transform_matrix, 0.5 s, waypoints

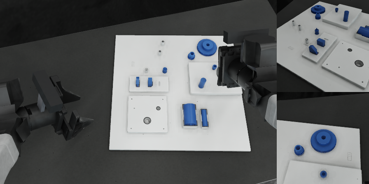R 474 -317 95, 76 -10 -64, -14 -99 -1, 31. L 471 76 90, 25 -88 -41, -96 -28 1, 73. Camera 169 6 763, 42 -11 -90, -27 -96 -1
right matrix: 0.631 -0.141 0.763 0.474 -0.095 -0.990 -0.105 -0.317 0.770 -0.006 -0.638 0.095; gripper: 0.031
left matrix: 0.121 -0.960 0.251 0.471 -0.392 -0.279 -0.877 0.076 0.912 0.008 -0.410 0.090; gripper: 0.073

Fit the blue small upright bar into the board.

right matrix: 0.639 -0.142 0.756 0.515 -0.095 -0.990 -0.106 -0.325 0.763 -0.004 -0.646 0.064; gripper: 0.030
left matrix: 0.123 -0.960 0.250 0.471 -0.391 -0.278 -0.877 0.076 0.912 0.010 -0.410 0.090
